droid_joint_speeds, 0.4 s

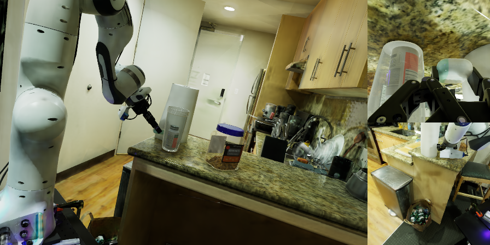R joints -14 1 42 -134 -75 141 113, 559 183 65, 66 -34 -67, 46 89 1, 44. Camera -200 -668 344, 72 67 -19, 69 -69 22

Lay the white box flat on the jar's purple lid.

[0.00, -0.01, 0.00, 0.00, 0.01, 0.00, -0.01, 0.96]
